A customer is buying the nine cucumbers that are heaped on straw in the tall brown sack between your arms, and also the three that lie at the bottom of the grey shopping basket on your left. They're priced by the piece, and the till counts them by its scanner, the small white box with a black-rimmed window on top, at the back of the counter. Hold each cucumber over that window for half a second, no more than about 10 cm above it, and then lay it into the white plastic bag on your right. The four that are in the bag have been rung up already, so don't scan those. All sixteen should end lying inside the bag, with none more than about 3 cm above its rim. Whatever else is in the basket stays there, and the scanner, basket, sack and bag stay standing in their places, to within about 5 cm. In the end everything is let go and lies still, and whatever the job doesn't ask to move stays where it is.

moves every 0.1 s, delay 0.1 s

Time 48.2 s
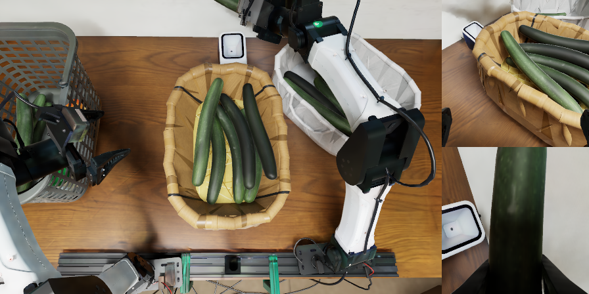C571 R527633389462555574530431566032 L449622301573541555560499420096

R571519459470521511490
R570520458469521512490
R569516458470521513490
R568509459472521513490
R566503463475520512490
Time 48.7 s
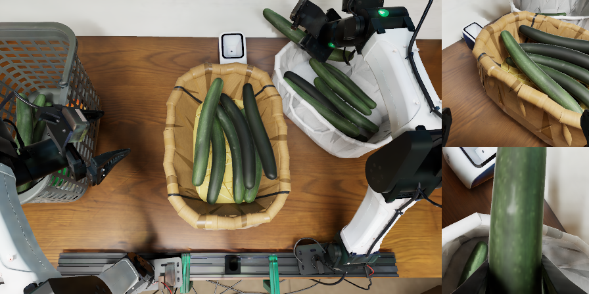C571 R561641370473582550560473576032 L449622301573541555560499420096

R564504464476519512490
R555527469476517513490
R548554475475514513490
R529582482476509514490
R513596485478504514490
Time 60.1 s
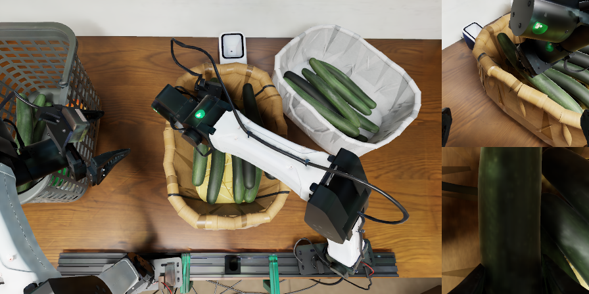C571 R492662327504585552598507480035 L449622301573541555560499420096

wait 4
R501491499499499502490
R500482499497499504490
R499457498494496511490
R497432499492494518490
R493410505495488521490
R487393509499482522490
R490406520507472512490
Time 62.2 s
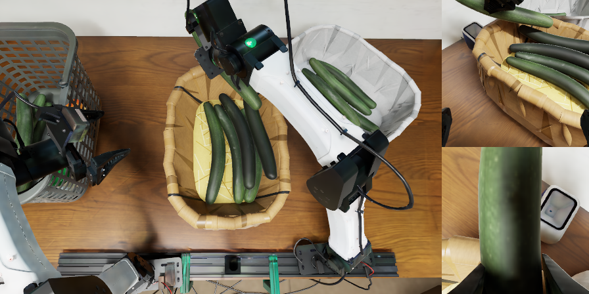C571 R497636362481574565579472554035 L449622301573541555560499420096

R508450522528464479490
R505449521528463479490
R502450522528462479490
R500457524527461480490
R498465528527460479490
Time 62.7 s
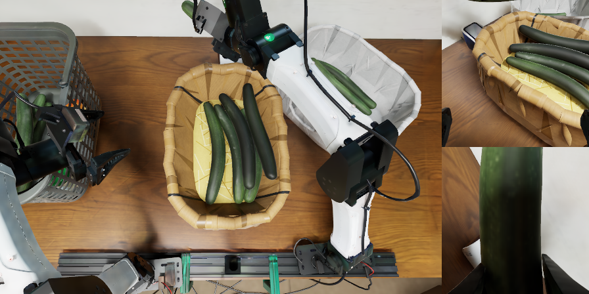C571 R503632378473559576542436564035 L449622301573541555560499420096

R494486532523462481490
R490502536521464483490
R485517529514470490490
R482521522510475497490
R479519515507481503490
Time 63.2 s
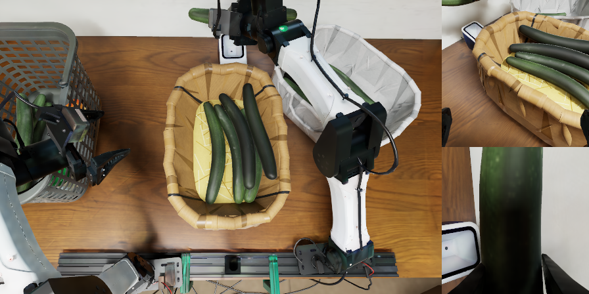C571 R508643395459554574504420560035 L449622301573541555560499420096

R478516513505485507490
R480509510503489508490
R482504509502491508490
R484490507504492508490
R484477505505493508490
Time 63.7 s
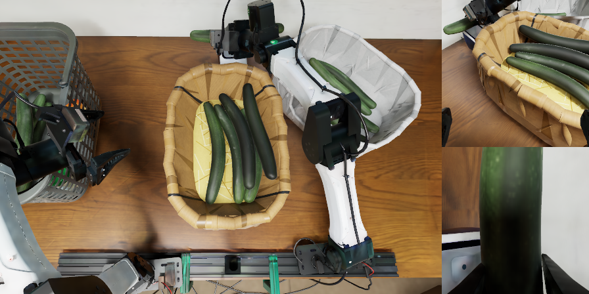C571 R506667400452556567498423564035 L449622301573541555560499420096

R484466503506494508490
R484460502507495507490
R485461502507495507490
R486462501507495507490
R485462501506495507490
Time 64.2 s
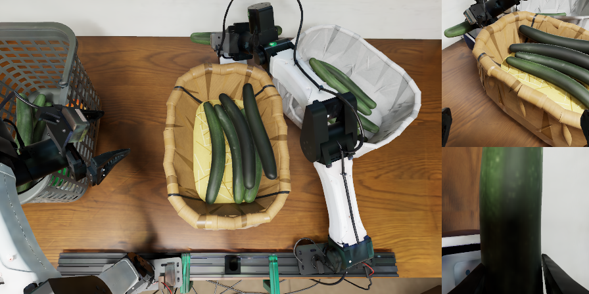C571 R506667401451555567499423563035 L449622301573541555560499420096

R486464500505495506490
R488468500505496505490
R491479498503497503490
R494488497501498502490
R496488498
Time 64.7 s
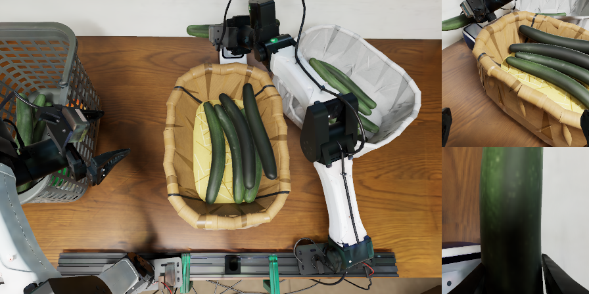C571 R503661402446550567501420560035 L449622301573541555560499420096

R499482497503499501490
R502476496504500501490
R508460490505500501490
R512444485507501502490
R523430475504504504490
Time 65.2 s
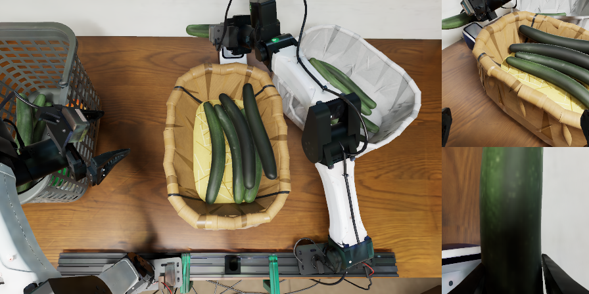C571 R503658400445550567501420560035 L449622301573541555560499420096

R535426468501508505490
R551444461490514506490
R561466457480520507490
R562491459473523507490
R560507462470525507490
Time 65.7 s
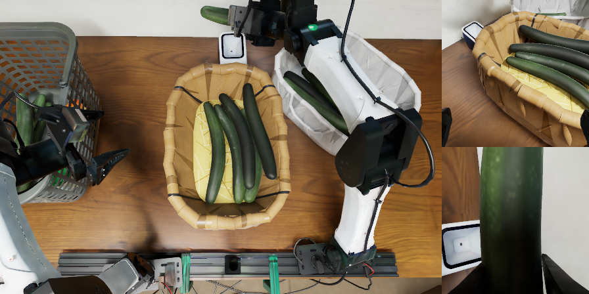C571 R520633383450556567516431570035 L449622301573541555560499420096

R557515464469526506490
R556515465469526506490
R556510465470527506490
R555503467473526506490
R554496468475526506490
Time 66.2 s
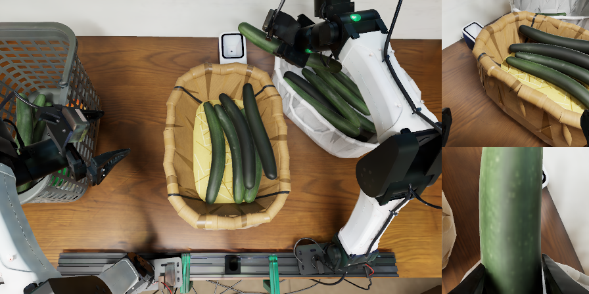C571 R542642366465582545545473585035 L449622301573541555560499420096

R553494467475525506490
R552505467475524506490
R550519467474523507490
R539546472476518507490
R528567478480513506490
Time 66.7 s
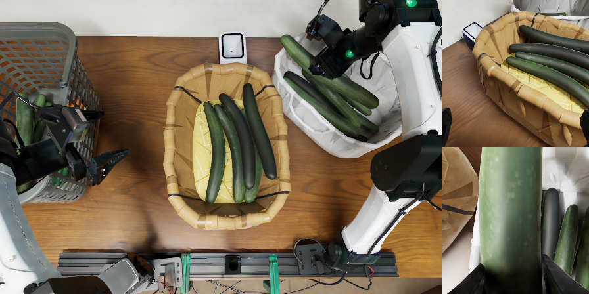C571 R564644353470592526571503570035 L449622301573541555560499420096

R513583483484507505490
R504583485488503505490
R500572488491501504490
R499564486490501504490
R500555487491501503490
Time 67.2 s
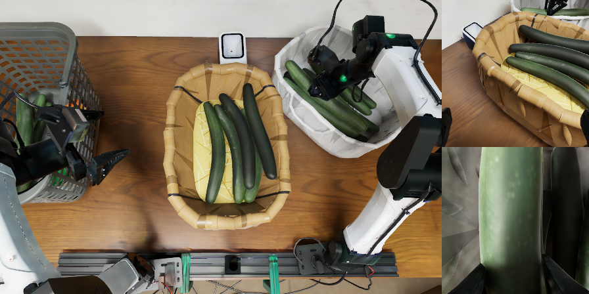C571 R567669352468593520575512566035 L449622301573541555560499420096

R501550486491501502490
R502547486492501502490
R502550486491500502490
R501551484490499501490
R502555483490499500490
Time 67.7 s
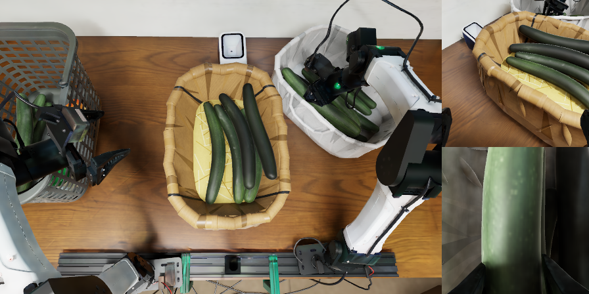C571 R567674352465591522575514564035 L449622301573541555560499420096

R504555483490499499490
R505553482489498498490
R505553482488498497490
R505553482488498497490
R506553482488498497490
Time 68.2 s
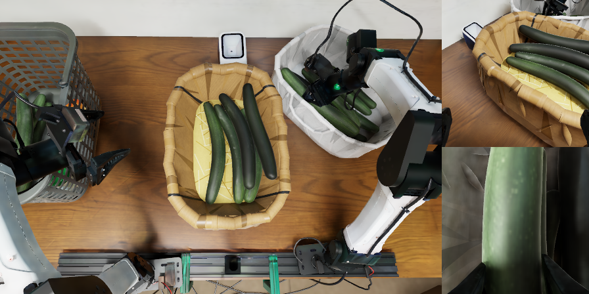C571 R566675353463590523575514564035 L449622301573541555560499420096

R505553482488498497490
R506553482488498497490
R506553482488498497490
R503527491494499498514
R500500500500500500513
R500501500500500500511
R500503497
R500497495
R500489495497500499500
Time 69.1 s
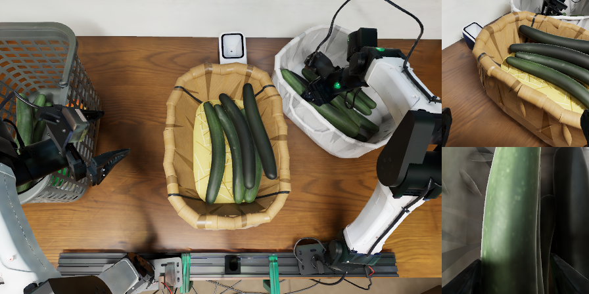C571 R566674354464590525575513564046 L449622301573541555560499420096

R500467495496499498500
R500451496495499496500
R497439495498501494500
R492438492498502492500
R477448479499505490500
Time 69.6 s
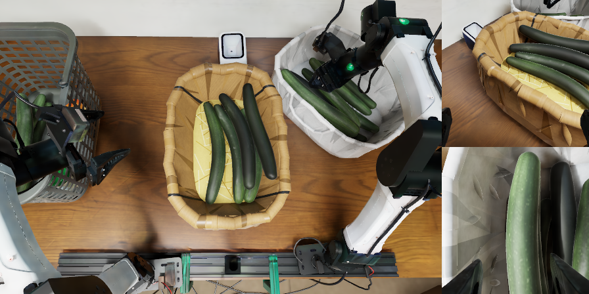C571 R565651352466592520576515563046 L449622301573541555560499420096

R467453473501509489500
R457470460502514489500
R454481454503518488500
R453496450502521488500
R455507451501524488500
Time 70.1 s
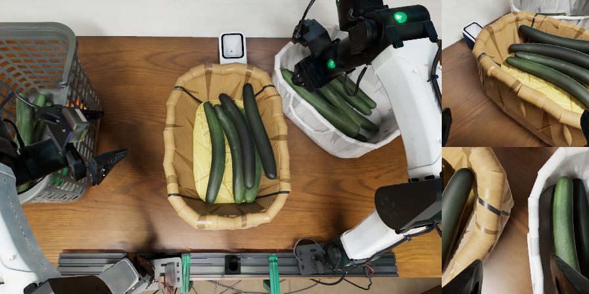C571 R542631337476591533582501558046 L449622301573541555560499420096

R458515453502526487505
R460517455503528486505
R461514457506528486500
R463513458508529486500
R465519460509530485500
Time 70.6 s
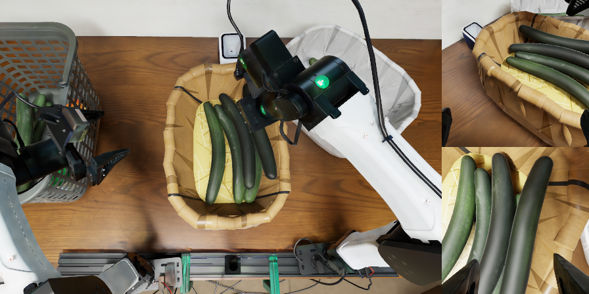C571 R518632317491592539590491543051 L449622301573541555560499420096

R461523467512530486500
R463536475513529486500
R465543478514528487500
R475543486514524489500
R482539491514520491500
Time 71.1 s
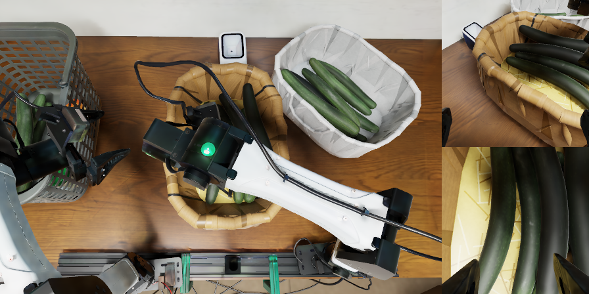C571 R499642298515588545595475517051 L449622301573541555560499420096

R492529498512515492500
R497521501510511493500
R501514504508507493500
R504511505506503493500
R505509505505501492500
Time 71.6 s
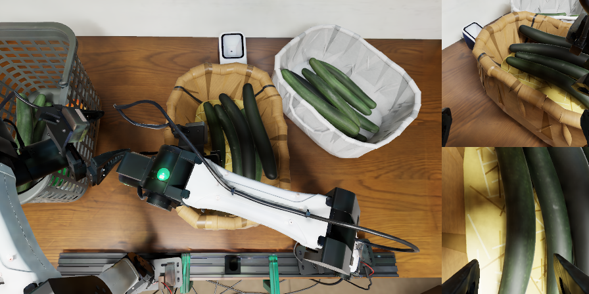C571 R494649295524584548596473499051 L449622301573541555560499420096

R505510505504500491500
R505510505504499491500
R505511505504499491500
R505509503503499492500
R505506502502499494500
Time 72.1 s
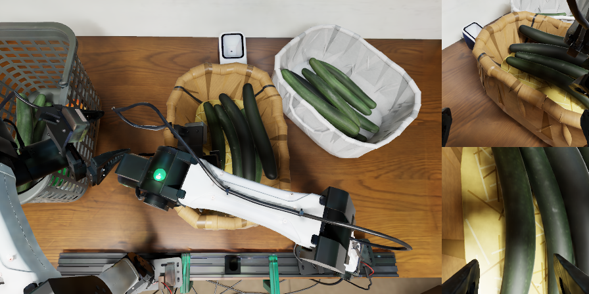C571 R494650296527582550596471498051 L449622301573541555560499420096

R504504501501499496500
R504504500
R502503499
R501502499
hold
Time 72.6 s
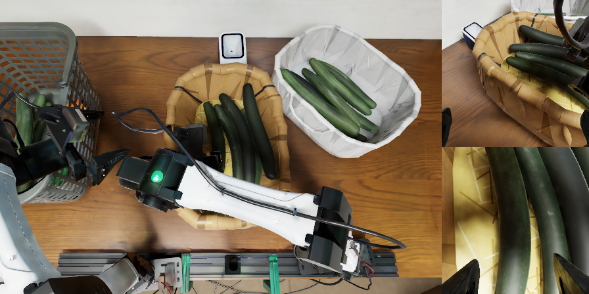C571 R495651296530580552594466497051 L449622301573541555560499420096

hold
hold
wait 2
R501506504
R503513509
R506521516500499501500
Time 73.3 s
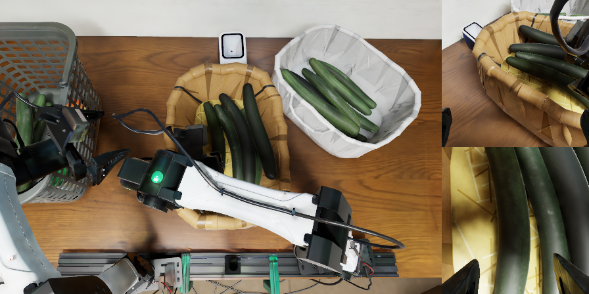C571 R495654296530580552594465499051 L449622301573541555560499420096

R509522520
R512513519
R510504517
R507501515
R506497512501500503500
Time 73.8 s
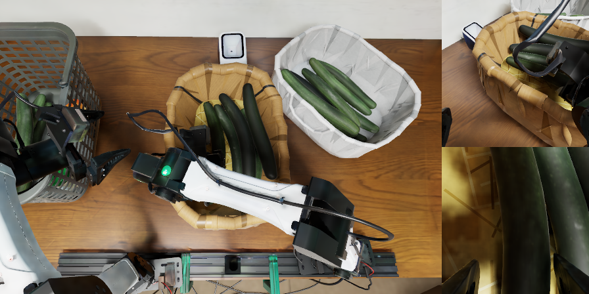C571 R497665301531580551593464501051 L449622301573541555560499420096

R506496512
R504495512502500504500
R504493510502501504500
R506495509501501503500
R506497510501502503500
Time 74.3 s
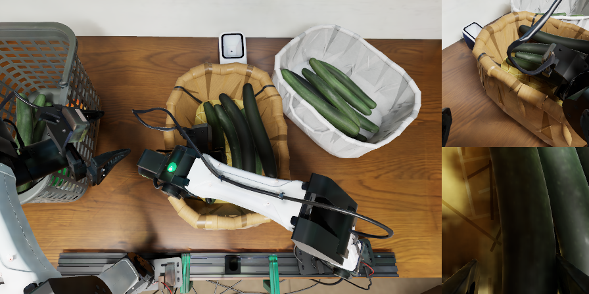C571 R498667303530580552593464502051 L449622301573541555560499420096

R507499510500502503500
R507501510
R508504510
R508504508
R507504506
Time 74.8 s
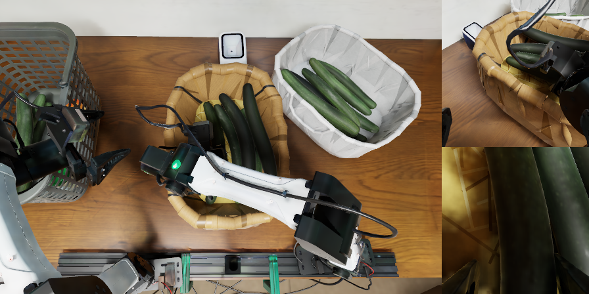C571 R498667306529579554594465501051 L449622301573541555560499420096

R507504504
R507504503498502501500
R507504503498502501500
R507504503498502500500
R506504503497502500500
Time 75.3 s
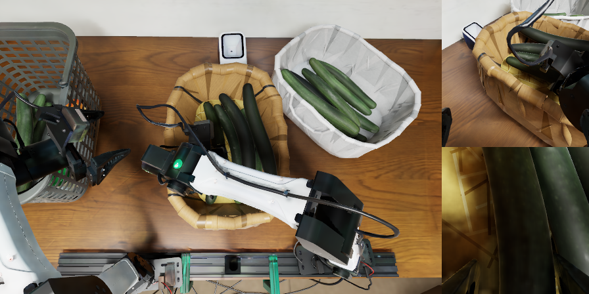C571 R498667306528579554594466501051 L449622301573541555560499420096

R506504503497502500487
R505504502497502501487
R503503501498502501493
R500502500
R500502500
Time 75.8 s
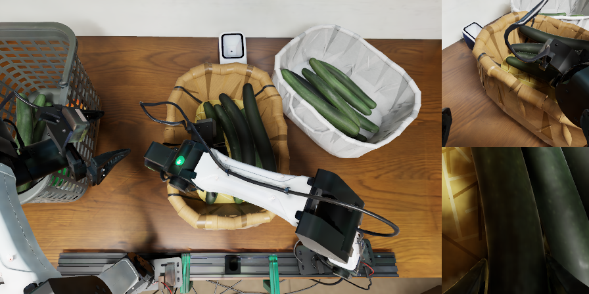C571 R500668307530579553594465500038 L449622301573541555560499420096

R499502499
R499502499
hold
R499502499498501502462
R499502499499501501462
R498502500499500502466
R498501500499500502466
R499501500499500501466
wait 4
R498501500
hold
hold
hold
R499493498499496501490
R499486497498492500490
R501469494498489500490
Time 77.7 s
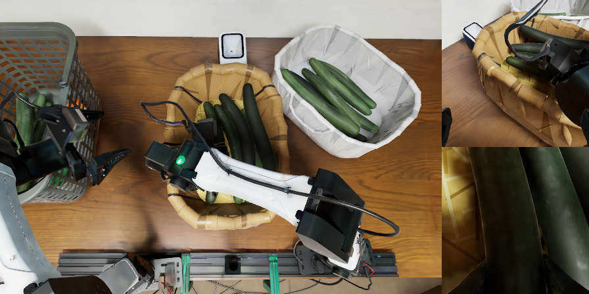C571 R501668307530579553593464501035 L449622301573541555560499420096

R503454491498486501490
R509432489500492506490
R516412492504499509490
R516404512510499511490
R514403531515496512490
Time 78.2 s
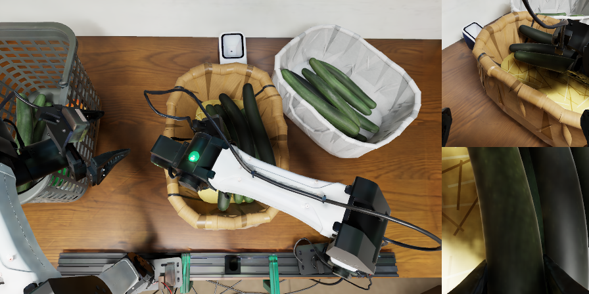C571 R505654303526584547593465512035 L449622301573541555560499420096

R514423554518485504490
R513440569520475495490
R511454578521467487490
R515462576521464479490
R515466571521462475490
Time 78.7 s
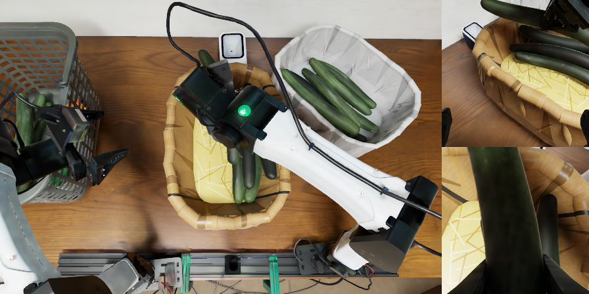C571 R507635333505573568591470527035 L449622301573541555560499420096

R512467568520460475490
R509468566519460475490
R504471566519459475490
R498479568518459475490
R492482571517459477490
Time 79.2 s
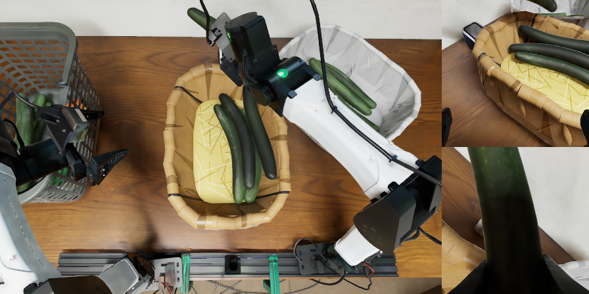C571 R512630365485557581563442552035 L449622301573541555560499420096

R489479572518460481490
R487474571520460484490
R486485559518466488490
R485500546514472491490
R485517530508480494490
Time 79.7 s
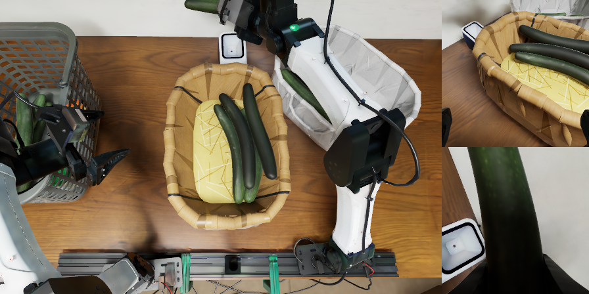C571 R513636394463551577527426562035 L449622301573541555560499420096

R486525522505486497490
R490526517504491499490
R493523517504495500490
R495515515504497501490
R496512513503498501490
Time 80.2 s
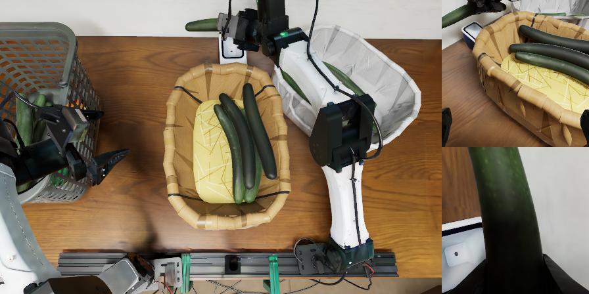C571 R512657400457555571517427567035 L449622301573541555560499420096

R496501511504499501490
R495490510505499501490
R494478509507499502490
R494471509508499502490
R494470508507500502490
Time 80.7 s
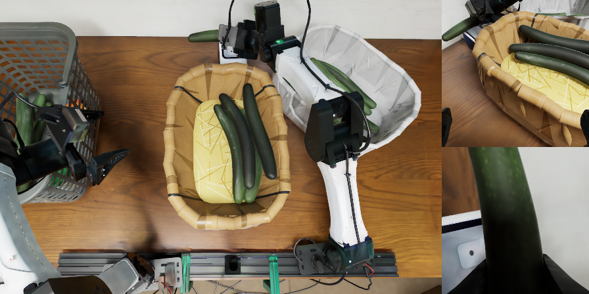C571 R512667402457558568516430570035 L449622301573541555560499420096

R495471507507500502490
R495472507507500502490
R495473507506500501490
R495475506506500501490
R496483503504500501490
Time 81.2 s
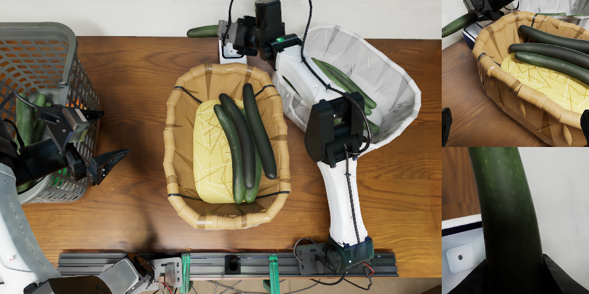C571 R511661404455554572517426566035 L449622301573541555560499420096

R498497499
R498498499
R499498499
R499498499
R500498500
hold
R501498500
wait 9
R501492499
R502484498502499500490
R504466496504498501490
R505448493505497502490
R512427487506498503490
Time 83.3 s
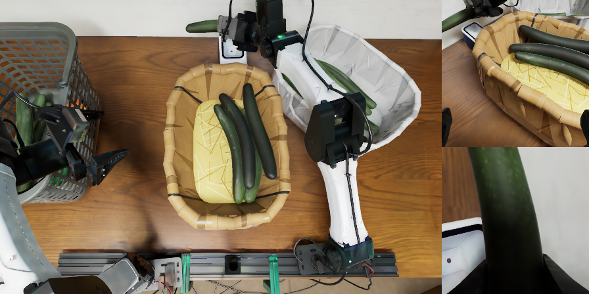C571 R511659404455553572516426565035 L449622301573541555560499420096

R520412485507498504490
R540420478503503506490
R555436472498506507490
R567467467491511508490
R570493466485514508490
